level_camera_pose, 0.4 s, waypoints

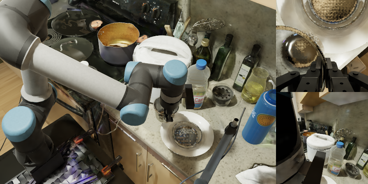R 117 813 608, 0 99 15, -1 15 -99, 4. Camera 925, 0 74 67, 100 0 0
R529703402500599515499515401004

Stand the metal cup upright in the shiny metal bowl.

R555714392498599515513515402000
